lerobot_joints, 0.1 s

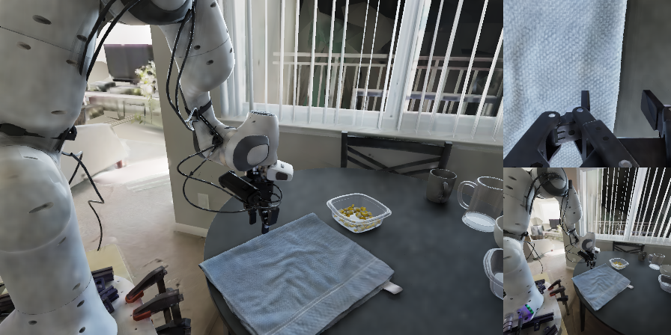R joints 5 24 7 -134 -3 158 11, 500 111 60, -1 1 -100, -6 100 1, 52. Camera 56 -496 594, 52 75 -41, 82 -57 0
{"j1.pos": 4.9, "j2.pos": 24.4, "j3.pos": 7.0, "j4.pos": -133.9, "j5.pos": -2.9, "j6.pos": 157.6, "j7.pos": 11.5, "grip.pos": 61}

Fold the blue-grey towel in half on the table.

{"j1.pos": 6.2, "j2.pos": 26.5, "j3.pos": 5.5, "j4.pos": -132.6, "j5.pos": -4.3, "j6.pos": 159.1, "j7.pos": 12.8, "grip.pos": 60}
